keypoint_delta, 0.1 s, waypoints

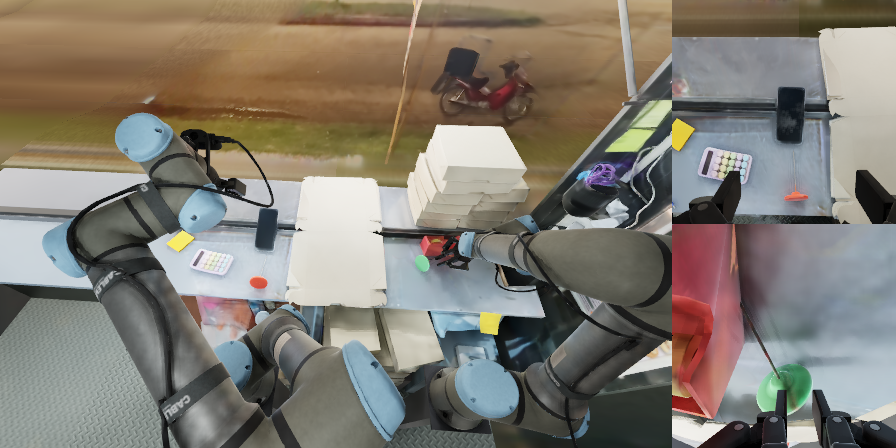R 393 880 524, -68 73 1, 14 14 -98, 23. L -296 511 507, 1 87 49, 100 1 -4, 88. Camera 948, 0 78 62, 100 0 0

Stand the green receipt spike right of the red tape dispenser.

R500503502502500512501503503
